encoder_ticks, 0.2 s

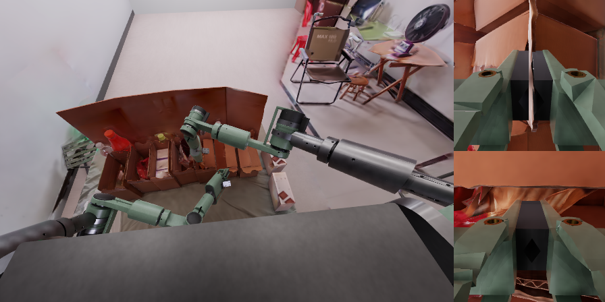R joints 165 -116 -139 -29 35 81 151, 552 102 168, 26 2 -97, -97 -2 -26, 0. L joints 59 94 7 -85 33 75 -29, 451 -32 165, 75 -40 -53, -61 -8 -79, 2. Torso joints 532. Base. Head -6 57. Camera 109 -5 902, 54 -5 -84, -10 -100 -1
3931,733,464,1713,2445,2974,3761,0,2721,3123,2123,1083,2418,2907,1719,2,532,0,0,2048,1982,2701

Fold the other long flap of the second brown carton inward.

3929,733,451,1716,2455,2968,3762,0,2720,3121,2120,1071,2415,2917,1728,0,528,0,0,2048,1983,2699
